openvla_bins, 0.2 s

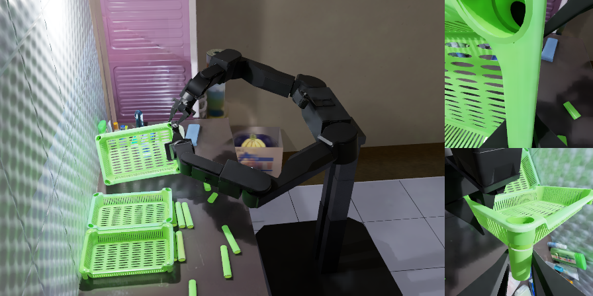R -194 -91 1807, -56 82 12, -83 -56 -6, 24. L -181 -1 1812, -26 -7 96, 95 -20 24, 12. Base. Camera 1223, 0 -83 -56

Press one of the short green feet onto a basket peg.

128 128 121 127 128 128 0 128 128 128 127 127 128 0 128 128 128
